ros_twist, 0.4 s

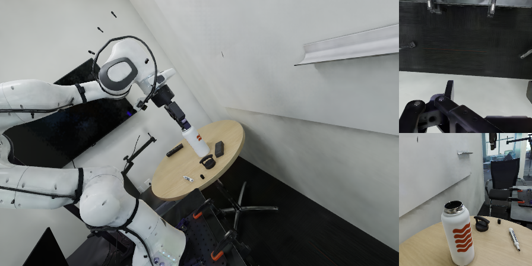R 327 70 377, 0 -11 -99, -3 99 -11, 87. Camera 261 -606 593, 13 92 -36, 77 -32 -55

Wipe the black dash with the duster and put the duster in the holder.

twist: {linear: {x: 0.034, y: 0.110, z: -0.087}, angular: {x: -0.05, y: 0.08, z: 0.29}}
gripper: {position: 0.082}
